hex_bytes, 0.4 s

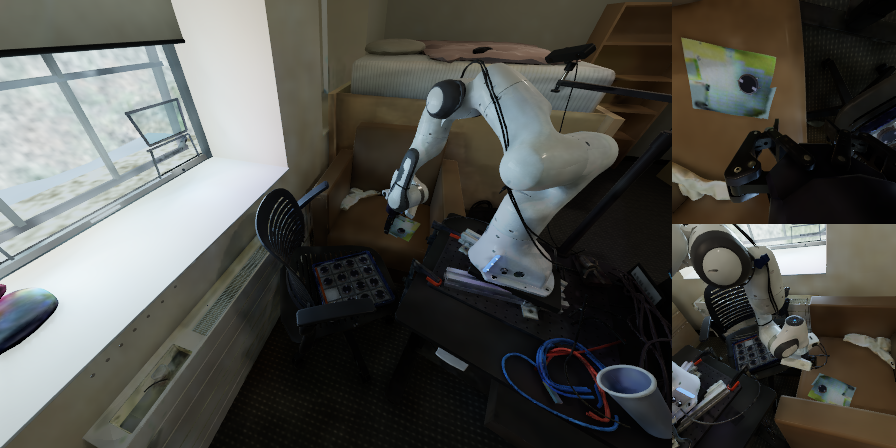R 276 827 940, -6 100 1, -43 -1 -90, 79. Camera 618, 0 65 76, 100 0 0

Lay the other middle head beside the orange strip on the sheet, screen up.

5EAD8680E81784F810186
